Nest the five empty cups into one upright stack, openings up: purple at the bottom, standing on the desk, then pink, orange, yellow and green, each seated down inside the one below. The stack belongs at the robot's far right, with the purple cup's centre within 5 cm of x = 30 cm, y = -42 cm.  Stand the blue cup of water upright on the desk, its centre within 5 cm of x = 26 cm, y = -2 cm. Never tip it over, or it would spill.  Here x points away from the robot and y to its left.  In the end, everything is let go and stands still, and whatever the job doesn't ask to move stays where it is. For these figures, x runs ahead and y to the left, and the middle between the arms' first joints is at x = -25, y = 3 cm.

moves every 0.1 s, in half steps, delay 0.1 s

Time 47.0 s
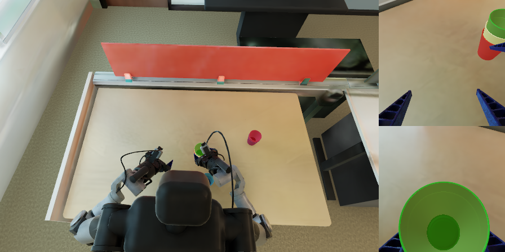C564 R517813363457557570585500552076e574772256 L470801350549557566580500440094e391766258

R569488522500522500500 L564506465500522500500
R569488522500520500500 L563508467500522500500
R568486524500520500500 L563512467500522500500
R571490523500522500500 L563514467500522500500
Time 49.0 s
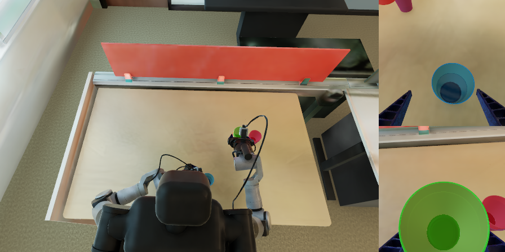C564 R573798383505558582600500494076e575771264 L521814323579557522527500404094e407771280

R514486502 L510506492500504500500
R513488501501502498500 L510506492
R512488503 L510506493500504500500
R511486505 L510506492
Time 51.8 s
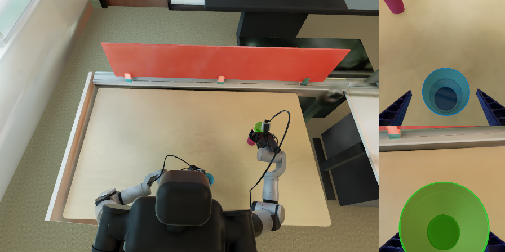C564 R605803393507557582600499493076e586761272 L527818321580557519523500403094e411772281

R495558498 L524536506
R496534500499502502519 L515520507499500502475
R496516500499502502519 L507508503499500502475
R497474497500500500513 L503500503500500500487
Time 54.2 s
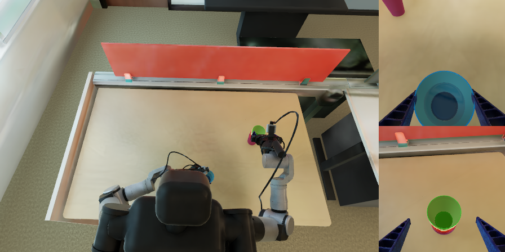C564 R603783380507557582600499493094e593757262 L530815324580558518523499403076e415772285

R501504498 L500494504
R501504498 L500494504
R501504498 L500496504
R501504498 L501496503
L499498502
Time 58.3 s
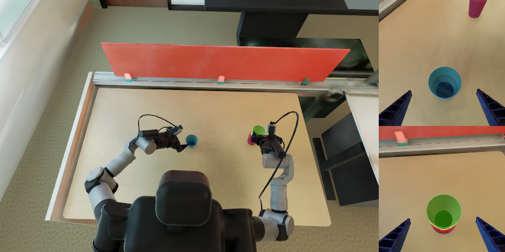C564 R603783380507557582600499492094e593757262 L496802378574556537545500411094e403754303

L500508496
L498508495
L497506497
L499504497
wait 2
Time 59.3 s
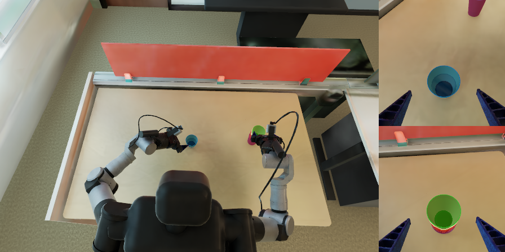C564 R603783380507557582600499492094e593757262 L496803378574557536544499410094e403754302

hold
hold
hold
hold
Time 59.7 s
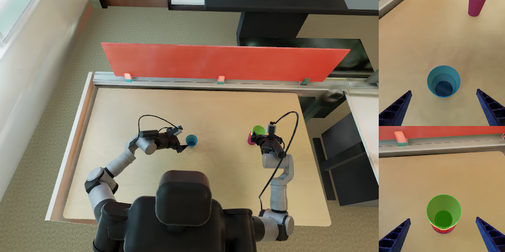C564 R603783380507557582600499492094e593757262 L496803378574557536545499410094e403754302

hold
hold
hold
hold
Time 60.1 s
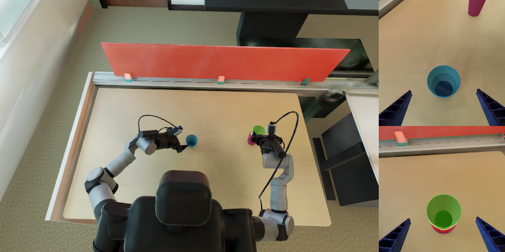C564 R603783380507557582600499492094e593757262 L496803378574557536545499410094e403754302

done
